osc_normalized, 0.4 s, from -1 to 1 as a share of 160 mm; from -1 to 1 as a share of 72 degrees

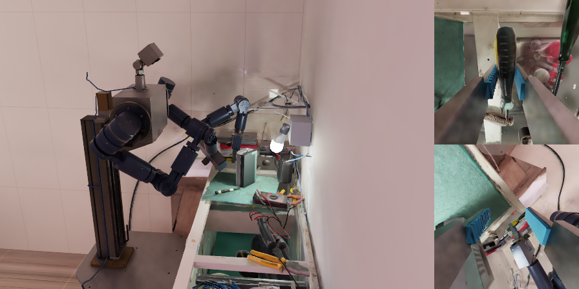R 328 8 113, -4 70 -71, -67 51 54, 51. L 413 242 43, -16 -5 -99, -1 100 -5, 22. Camera 526 -1714 845, -10 93 -34, 99 10 0

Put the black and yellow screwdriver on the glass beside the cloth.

[0.001, -0.047, -0.032, -0.053, -0.010, -0.022, -0.09, 0.000, 0.000, 0.000, 0.000, 0.000, 0.000, 1.00]
